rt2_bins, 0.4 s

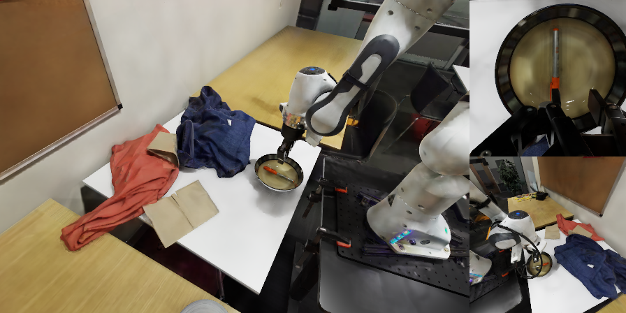R 362 -163 131, 0 0 -100, 30 95 0, 36. Camera 408 506 719, 15 -71 -69, -96 -28 8

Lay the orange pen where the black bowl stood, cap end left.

0 121 121 89 128 128 127 148
